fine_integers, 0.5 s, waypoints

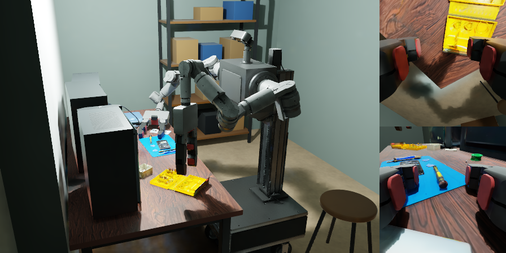R 472 -376 25, 42 88 -22, 90 -44 -1, 106. L 469 347 138, 3 14 -99, -70 -71 -12, 106. Camera 935 1680 852, -32 -88 -34, -94 34 0
47217,-37612,2508,-17290,-10741,-13779,10600,46938,34662,13787,-27769,11301,364,10600

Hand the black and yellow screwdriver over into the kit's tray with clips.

47250,-37528,2379,-17267,-10657,-13834,10600,46940,34679,13775,-27769,11299,374,10600
